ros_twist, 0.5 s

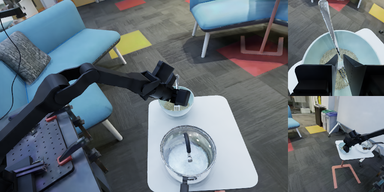R 639 42 65, 64 9 -77, 35 -92 18, 11. Camera 322 -390 628, 27 66 -70, 84 -52 -18

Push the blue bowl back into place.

twist: {linear: {x: -0.005, y: -0.016, z: 0.029}, angular: {x: 0.08, y: -0.03, z: 0.02}}
gripper: {position: 0.034}
